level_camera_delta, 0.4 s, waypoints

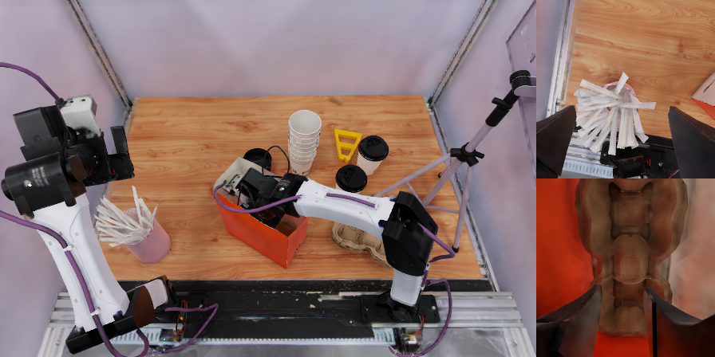R -27 848 369, -34 91 22, 56 1 83, 37. L -343 575 379, -13 70 71, 98 0 17, 85. Camera 945, -2 85 52, 100 2 0

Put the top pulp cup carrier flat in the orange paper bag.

R506460499495500503499 L500500500500501500500
